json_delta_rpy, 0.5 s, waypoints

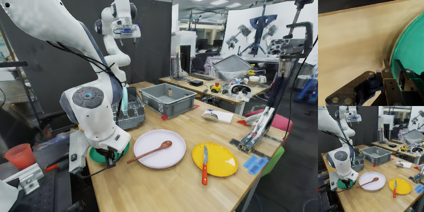R 340 0 21, 6 31 -95, 17 93 31, 13. Camera 293 -439 447, 51 75 -43, 81 -58 -5

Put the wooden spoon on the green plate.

{"arm": {"position": {"x": 35.8, "y": -29.8, "z": 54.1}, "rotation": {"roll": -6.1, "pitch": 0.7, "yaw": 3.5}, "grip": 0.17}}
